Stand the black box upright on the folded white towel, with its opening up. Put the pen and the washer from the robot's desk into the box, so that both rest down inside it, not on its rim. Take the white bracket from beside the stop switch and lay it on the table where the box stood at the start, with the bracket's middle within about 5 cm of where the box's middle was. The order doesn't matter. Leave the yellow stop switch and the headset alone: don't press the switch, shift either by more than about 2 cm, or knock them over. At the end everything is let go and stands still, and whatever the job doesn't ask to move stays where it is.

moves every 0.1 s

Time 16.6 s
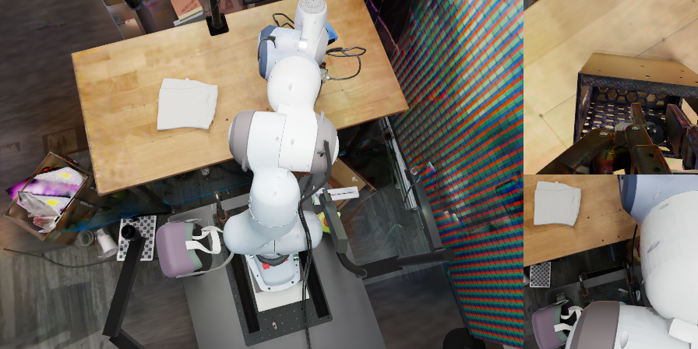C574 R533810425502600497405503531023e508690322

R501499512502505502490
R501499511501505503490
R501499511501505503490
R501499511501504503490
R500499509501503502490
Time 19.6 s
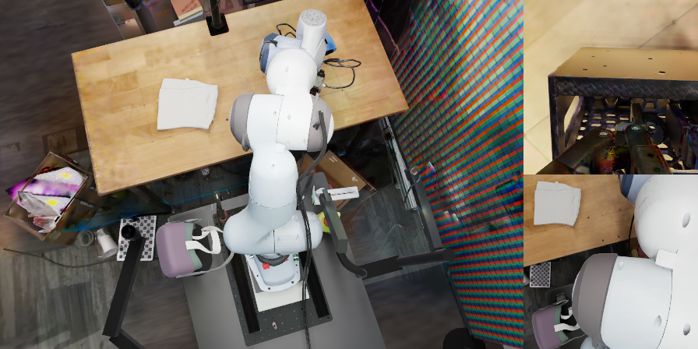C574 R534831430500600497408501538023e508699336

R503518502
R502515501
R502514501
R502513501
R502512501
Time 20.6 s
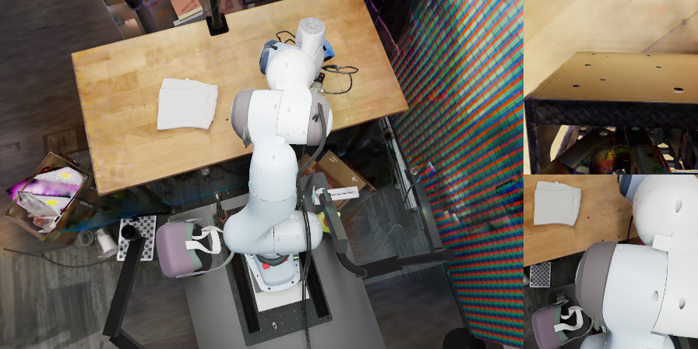C574 R534839430500600498408501539023e508702341

R502505501
R502503501
R502501502
R502501500
R501501499
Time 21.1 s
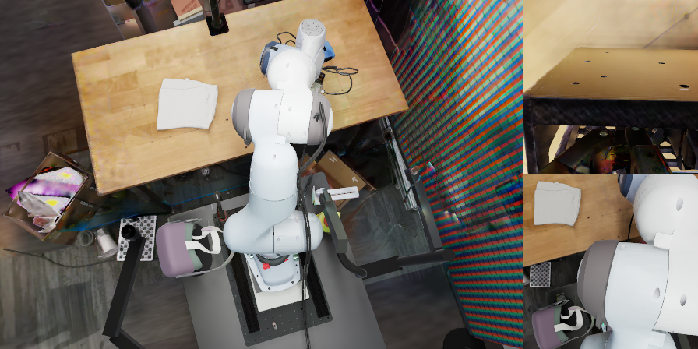C574 R535840430500600499408500539023e509703341

R500500498
R499500498
R499499498
R499498499
R500498499
R500498499
R500498499
R500498499
R500498499
R500498499
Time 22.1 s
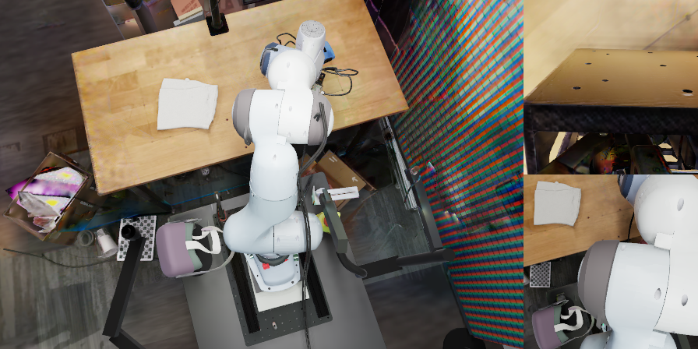C574 R535841430500600500408500539023e509703341

hold
hold
hold
hold
hold
R500500500500500500514
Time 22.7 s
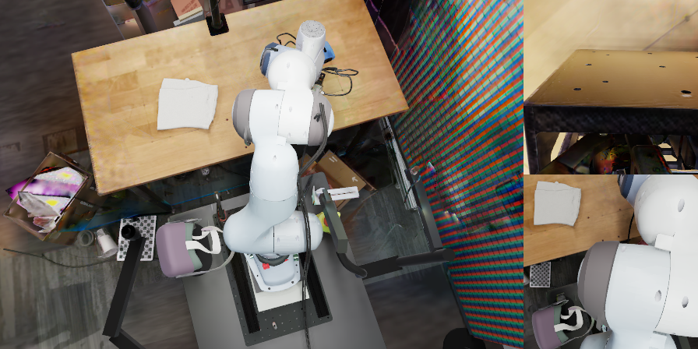C574 R535840430500600500408500539023e509702341

R500499500500500500508
R500499500500500500508
hold
R500490500
R500481500
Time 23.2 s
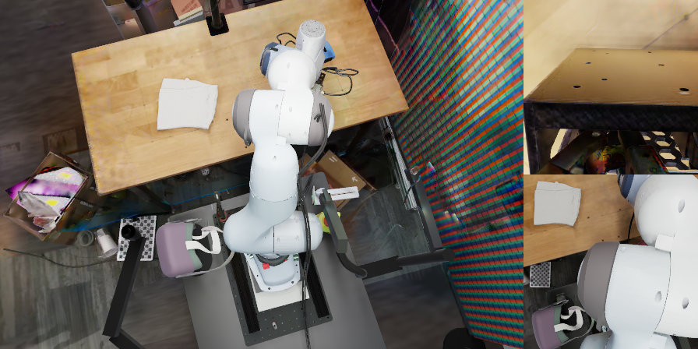C574 R535839430500600501408500539031e509701340

R500465499
R500453497498500500500
R504443492495500501500
R508438489493500501500
R516445478491500501500
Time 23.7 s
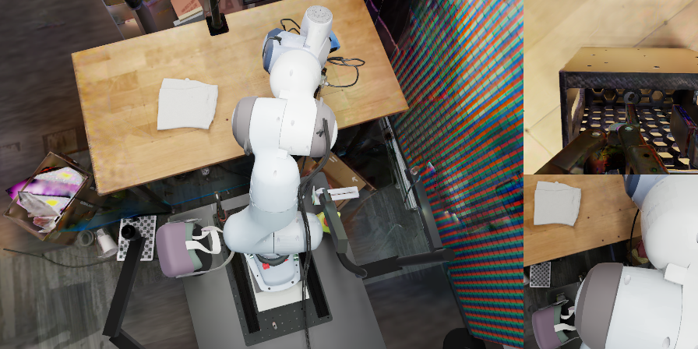C574 R535822428496600498408497540031e509696332

R522454469489499501500
R525474460488499502500
R525489456487499502500
R524499456488499502500
R520508454488499501500
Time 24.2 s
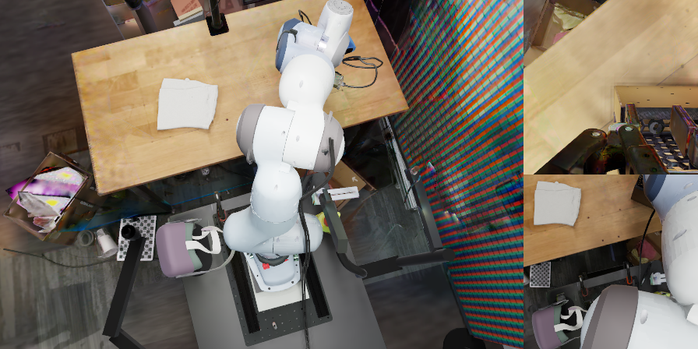C574 R542813414490598485408497540031e512691325

R516511453488499501500
R514512451488499501500
R511508465491499500500
R510509465491499500500
R510510463490499501500
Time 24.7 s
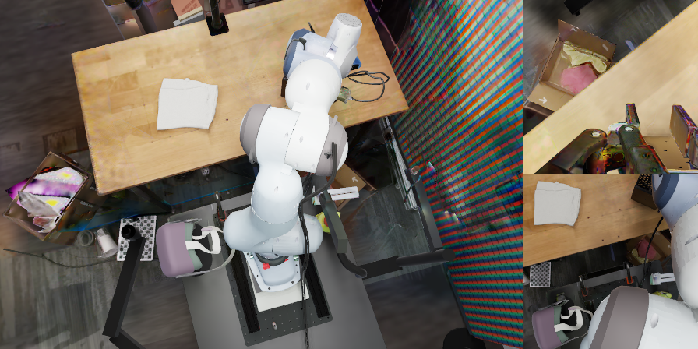C574 R544818399486595473408497540031e513691324

R510513457489499501500
R511510467492499500500
R511512466491499500500
R510514463490499500500
R510517458489499501500
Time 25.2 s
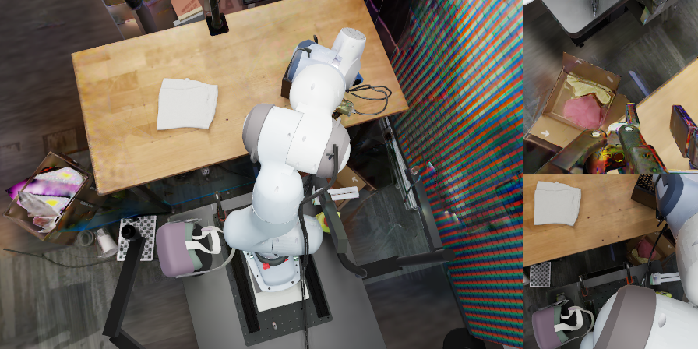C574 R545823386481591463408497540031e515691323

R510514469491499500500
R510516468491499500500
R510518466490499500500
R510522461488499501500
R511518470490499500500
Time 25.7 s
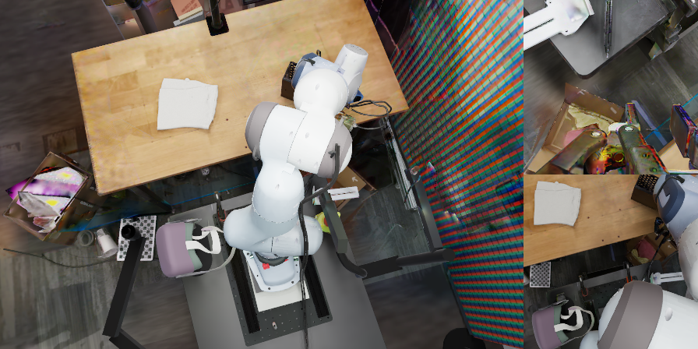C574 R545829372477586455409497540031e516692324

R511520470490499500500
R510522468489499500500
R509525464488499501500
R509529465488499501500
R509529470490499500500
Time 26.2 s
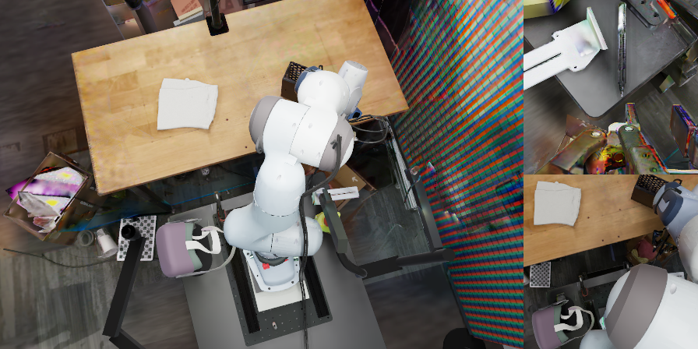C574 R544838360473580446409497541031e518695329

R509526476491498499500
R508523482493498499500
R509518489495498498500
R509517493497499498500
R509515496498499497500
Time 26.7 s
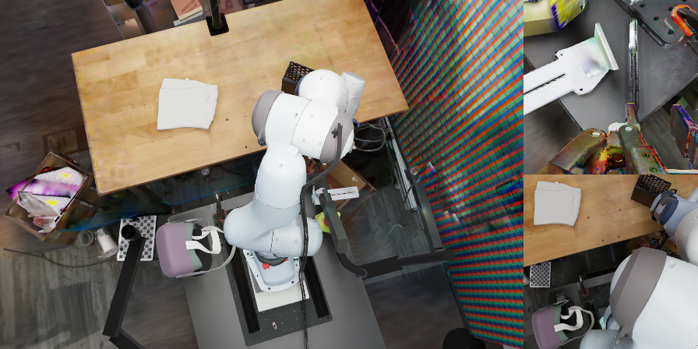C574 R543844353471575440409497541031e519698334

R509515497499499497500
R508514498499499497500
R507514498
R507514499
R506514499499500498500
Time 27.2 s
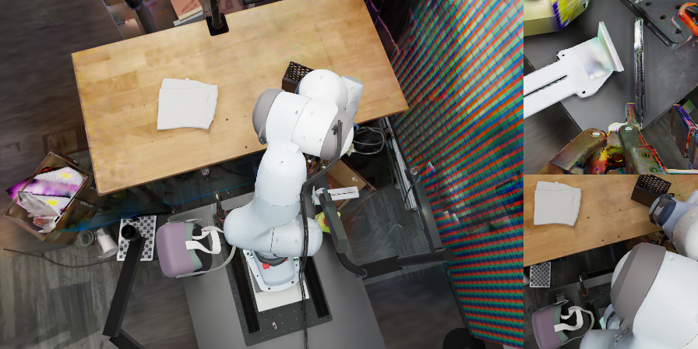C574 R543847351472574439408498540031e519700336

R506512501
R506510502
R506508504
R506507505
R506506505
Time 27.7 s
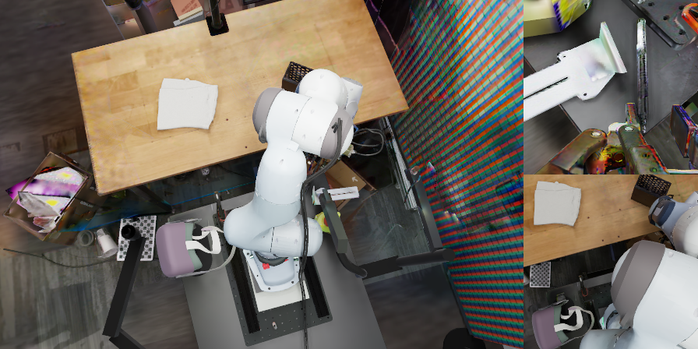C574 R543848350472574439408498540031e519700337

R506506505
R506505504
R505504504
R504503503
R502501502
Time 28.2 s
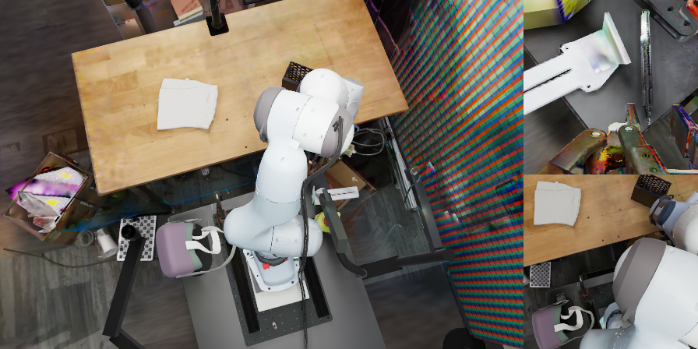C574 R545850351472574439408499540031e520701338

hold
hold
hold
hold
hold
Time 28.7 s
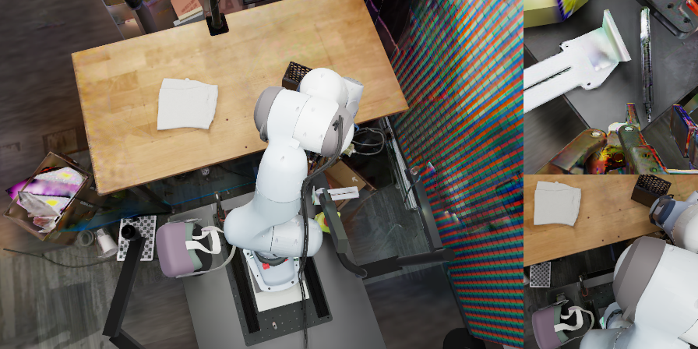C574 R545850351473574439409500540031e520702338

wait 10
R498500497
R496501495
R496502495
R495503493
R495504493
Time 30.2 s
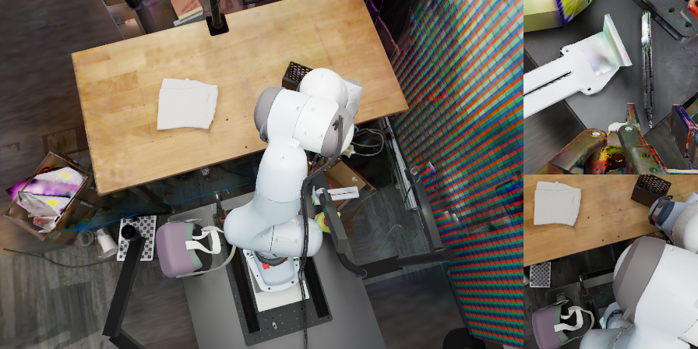C574 R544850350473574438408500540031e520702338

R495504494
R495505494
R495506494
R496506495
R496507495
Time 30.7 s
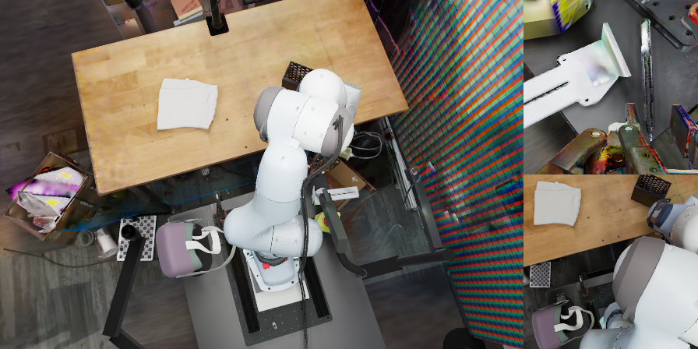C574 R543851347472573437408500540031e520702338

R495507495
R496506496
R496507496
R496508496
R497508497
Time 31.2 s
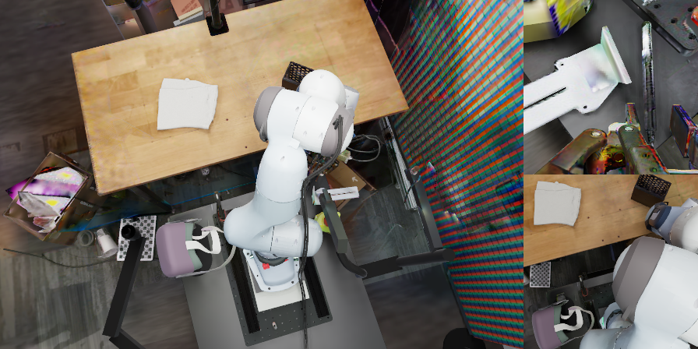C574 R542852345473573437408500540031e520702338

R496509496
R496510496
R497509497
R497510496
R497511496
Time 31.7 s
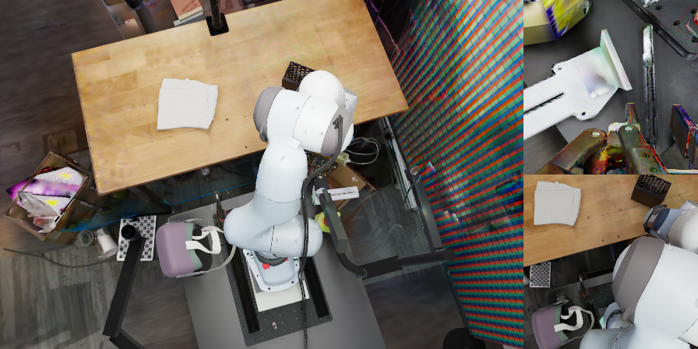C574 R541854343473573437408500540031e520702338

R497511497
R498512498
R499513500
R499514501
R499515501
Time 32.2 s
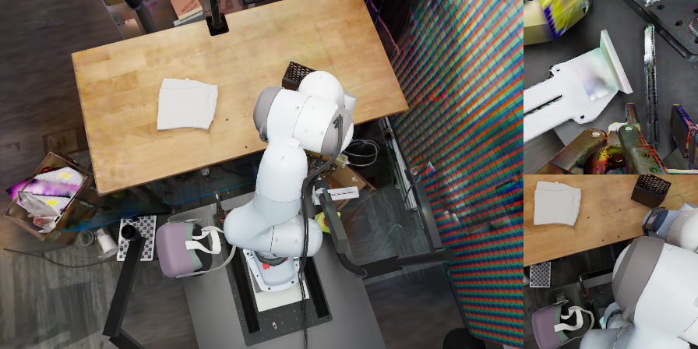C574 R540855343473573438408500539031e520702339

R499516501
R499516501
R500517502
R500517502
R499517503
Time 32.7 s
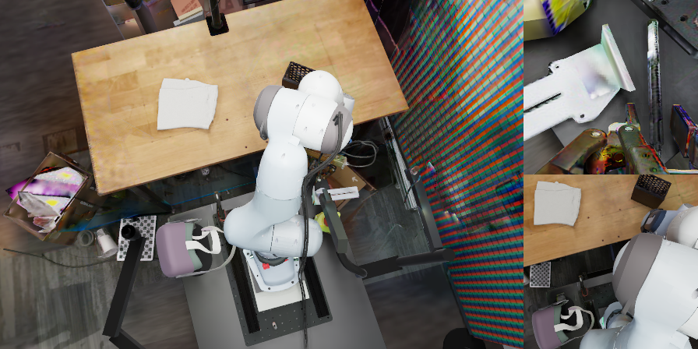C574 R540858342474573437408501539031e520703340

R499517504
R499517504502503500500
R500518504502503500500
R500500500500500500500
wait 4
R500499500
R500499500500500500469
R501499499500500500469
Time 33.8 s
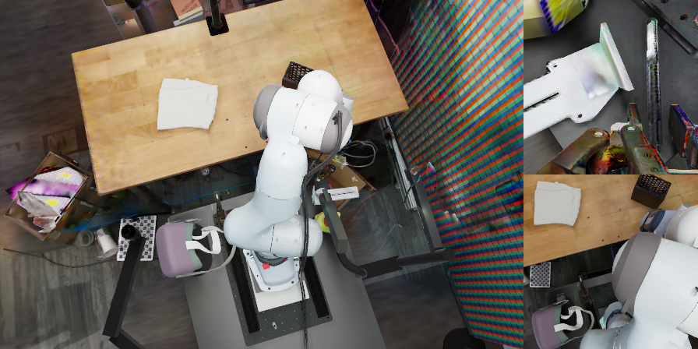C574 R540858342475573437408501538023e519704340

R501499499500501500472
R502499499500501500483
R501500499500501500490
R500500500500500500490
R499500500500500500490
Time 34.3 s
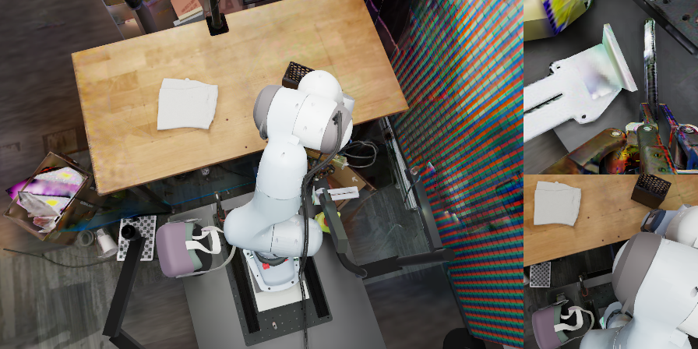C574 R541858342475573437408501539010e519704340

hold
hold
hold
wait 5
R498491503
R496482507
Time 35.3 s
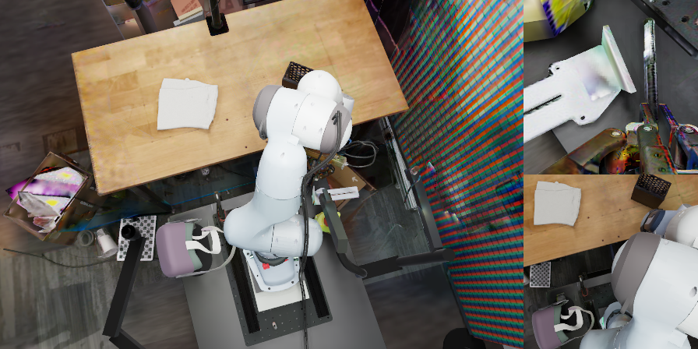C574 R540857342475573437408501539010e519703339

R493466513501502500491
R492452518503503499491
R492443524505507498491
R493438527507510496491
R496442530509514494491
